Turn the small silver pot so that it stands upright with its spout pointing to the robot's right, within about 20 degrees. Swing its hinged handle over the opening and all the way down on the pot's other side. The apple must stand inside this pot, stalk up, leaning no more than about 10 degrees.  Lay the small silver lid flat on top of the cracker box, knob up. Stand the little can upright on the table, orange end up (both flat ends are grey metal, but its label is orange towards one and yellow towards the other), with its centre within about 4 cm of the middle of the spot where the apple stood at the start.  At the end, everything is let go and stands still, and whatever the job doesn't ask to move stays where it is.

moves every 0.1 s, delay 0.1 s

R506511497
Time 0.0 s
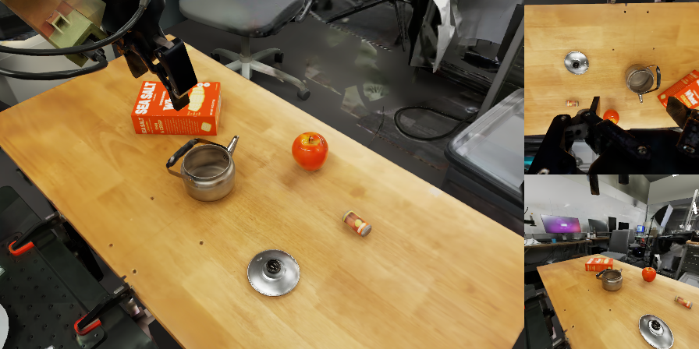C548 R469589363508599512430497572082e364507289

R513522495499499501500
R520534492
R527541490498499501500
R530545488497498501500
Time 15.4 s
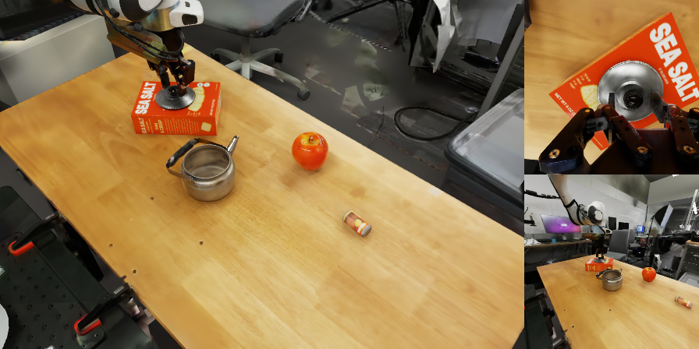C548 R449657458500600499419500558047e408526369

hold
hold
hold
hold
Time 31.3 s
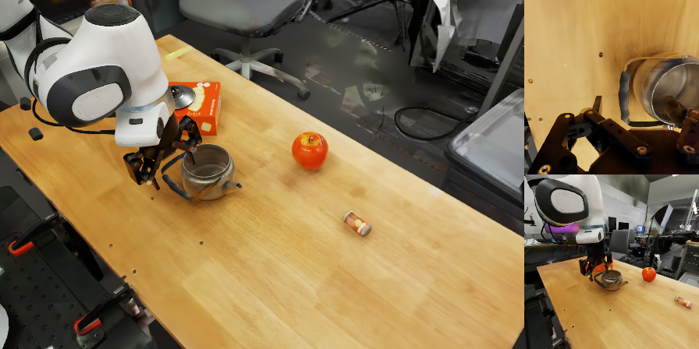C548 R458659390506600507572491568078e401505338

R507489499497498501500
R507482499497498501500
R506476498
R504479499
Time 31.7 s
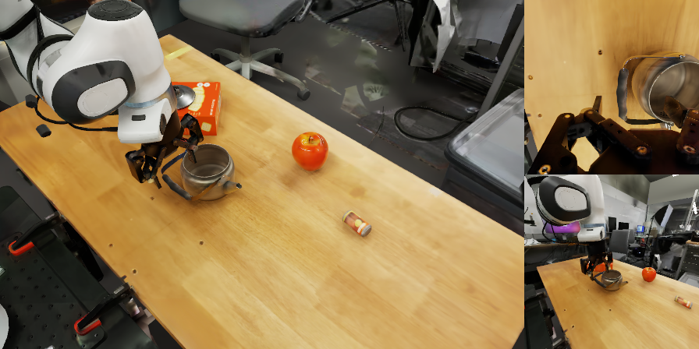C548 R459657390506600506571492570078e401505337

R503485498
R503492497
R502497496
R502499496
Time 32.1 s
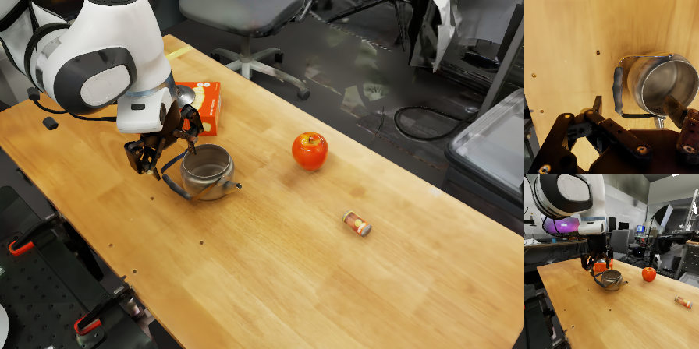C548 R460652391506600507571491569078e401503332

R503499496
R503499497
R504498499
R503498500
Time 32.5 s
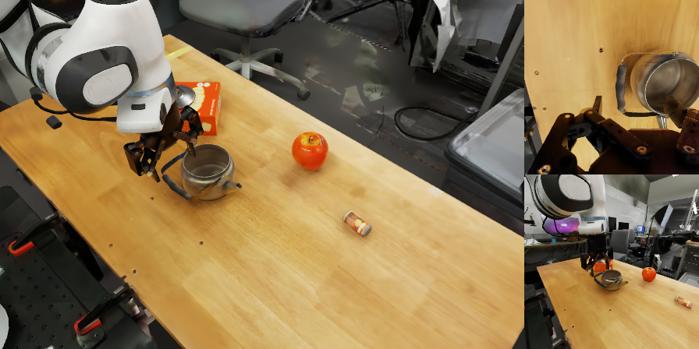C548 R460653390505600505571493570078e401503332

R502499501
hold
hold
hold
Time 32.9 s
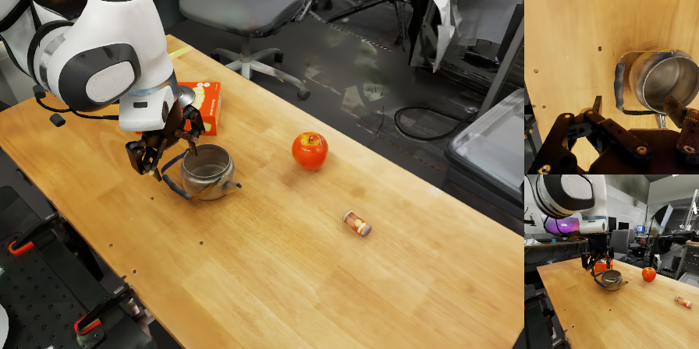C548 R460652390505600504571493570078e401503332

hold
R511500504500496500500
R521499508500491500500
R535499513499486501500
R545501515499483501500
R546504515498483500500
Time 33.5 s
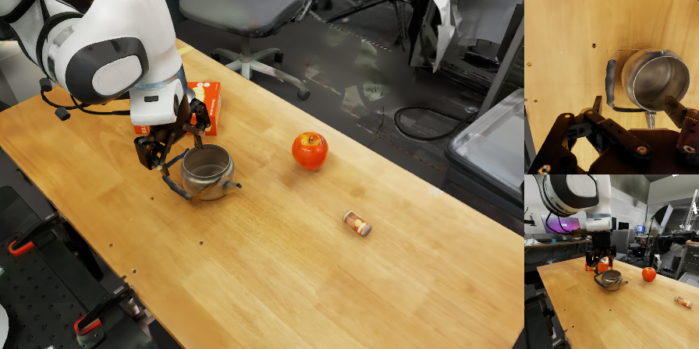C548 R465650392504600505566493575078e402504333

R547507517497482500500
R547509518497481500500
R544510519497482501500
R546511519498481501500
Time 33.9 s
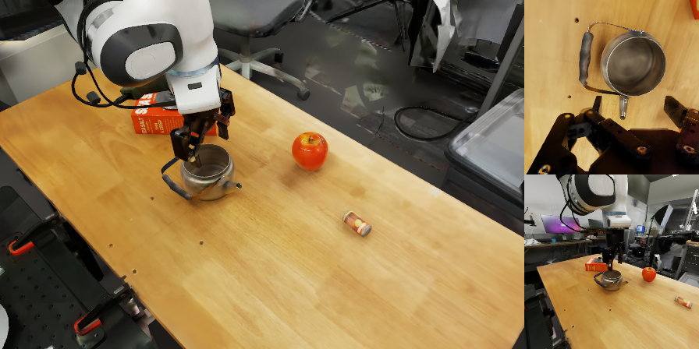C548 R478648396504600504553494585078e405507340

R547511520498481502500
R544511520498482502500
R545511521498481502500
R546512522499481502500
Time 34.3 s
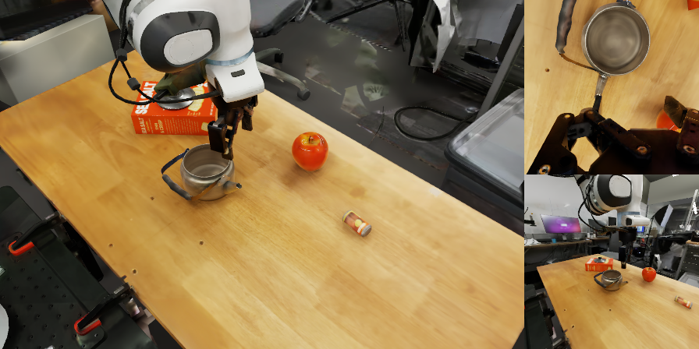C548 R491647401503600502538496592078e410511347

R543513521499482502500
R545513522499481502500
R546513523499480502500
R543514523500481503500
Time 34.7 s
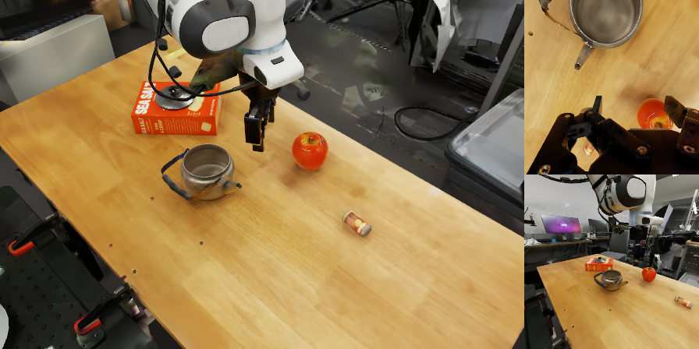C548 R503646405503600501522499598078e416516352

R542514522500482503505
R538515520500484503505
R534516519501485503500
R529516518501487503500
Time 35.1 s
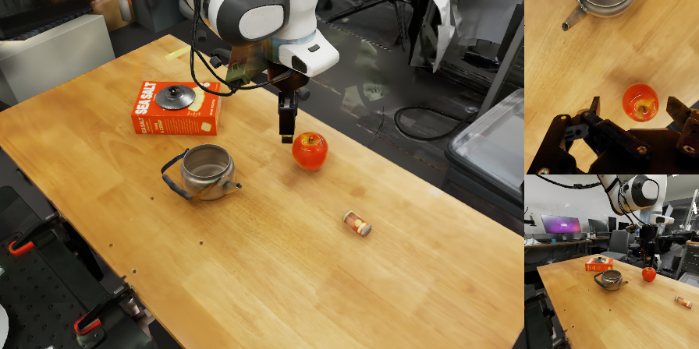C548 R515645409502600499507501600083e422523356

R521516515501490503500
R517516513502491502500
R514516512502492502500
R512516511502492503500
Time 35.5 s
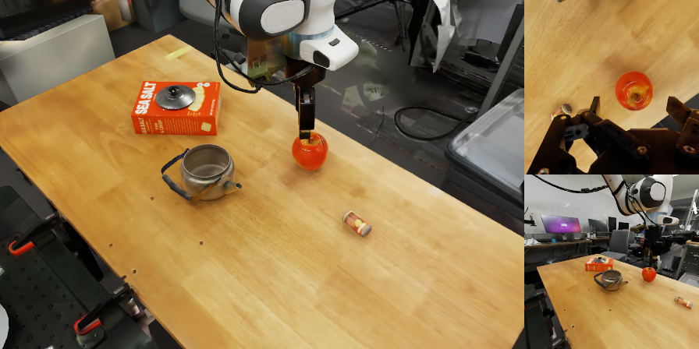C548 R522645412502600498499502600083e427527359

R511515510502493503500
R511515509502493503500
R510515509502493503500
R510515509502493503500
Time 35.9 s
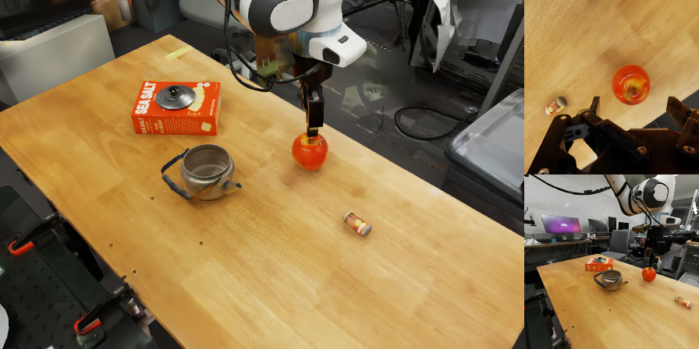C548 R525645413502600498494502600083e429530359

R507515508502495502500
R505516507502496502500
R502516505502496502500
R500516504502496503500
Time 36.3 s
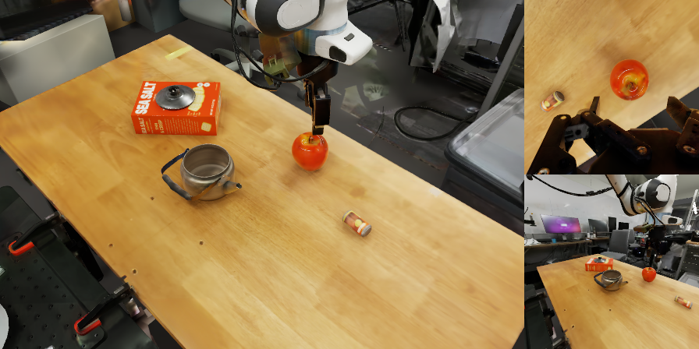C548 R527645414502600498492502600083e430531360

R500515504502497503500
R500515504502497503500
R501514504502498502500
R501510503
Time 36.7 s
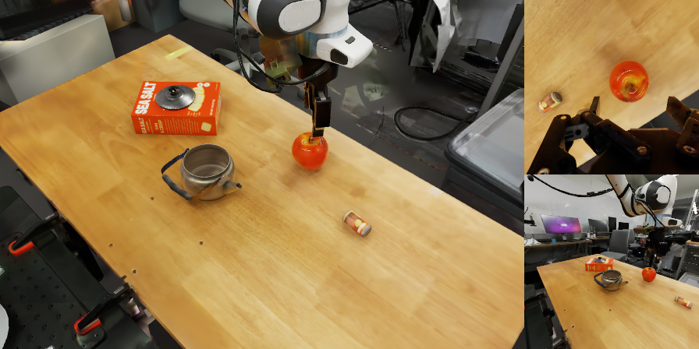C548 R527647415501600498490502600083e431532360

R501505503
R500500503
R500498502
R500497501
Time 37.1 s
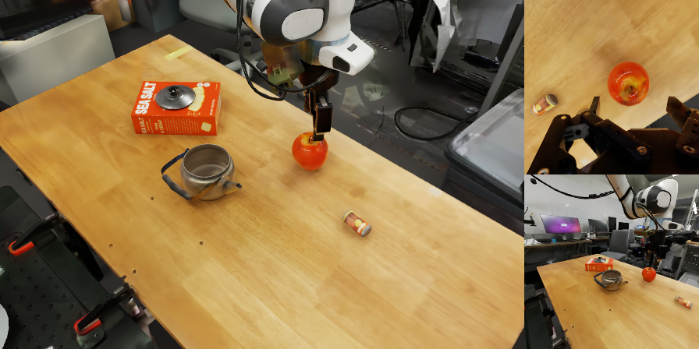C548 R527649415499600500489500599083e433534360

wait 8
R498499499
R498499498
R498500498
R498500498
R498500499
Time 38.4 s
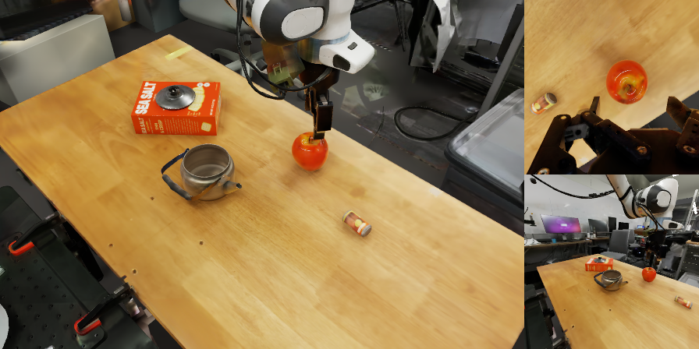C548 R527649416500600500489500599083e432534360

hold
hold
hold
hold
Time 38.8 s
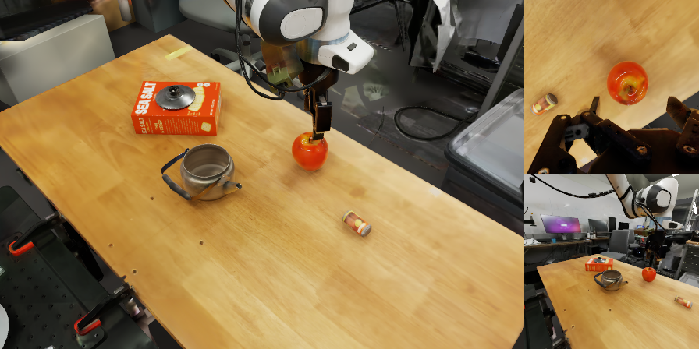C548 R527649415500600500489500599083e432533360

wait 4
R501510500
R501521500
R502533501
R502543503
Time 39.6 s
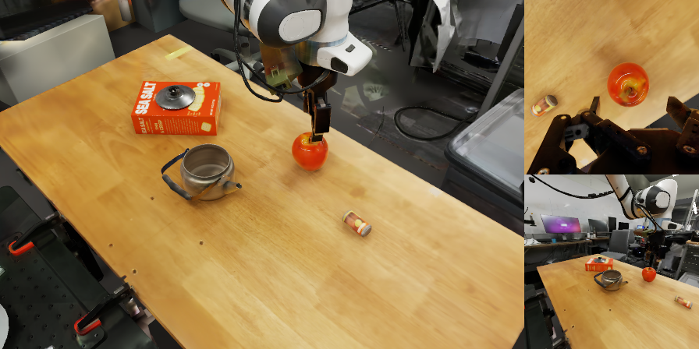C548 R526651415500600500489500599083e432534361

R503544505
R504541506
R504533507
R505525507
